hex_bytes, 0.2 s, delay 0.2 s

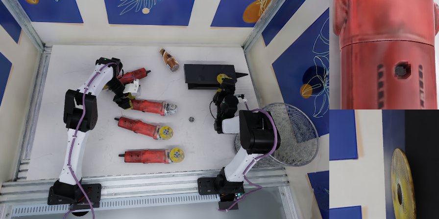R 362 812 501, 18 14 97, -3 99 -14, 71. L -80 892 414, 56 76 -31, -15 -28 -95, 50. Camera 925, 8 91 40, 100 -9 0

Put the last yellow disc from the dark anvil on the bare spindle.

80080A8068008008005DB800800800800800800E91
